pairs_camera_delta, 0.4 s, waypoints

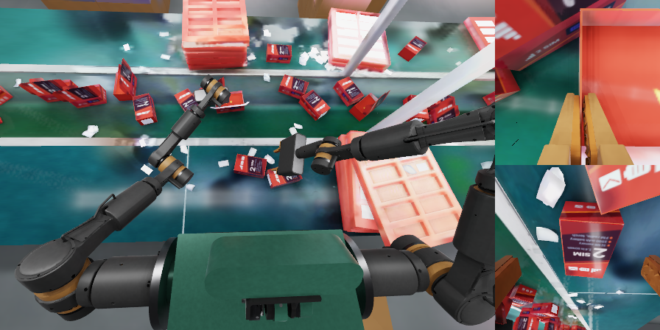R 115 -19 762, -42 14 90, -16 96 -22, 72. L -158 -305 911, -7 -8 99, 99 -14 6, 2. Camera 857, 5 -31 -95

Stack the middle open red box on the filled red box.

R: position x=+38 y=+31 z=-35 rotation rx=+2.4 ry=-3.9 rz=+4.8 | L: position x=+0 y=+0 z=+0 grip=-2
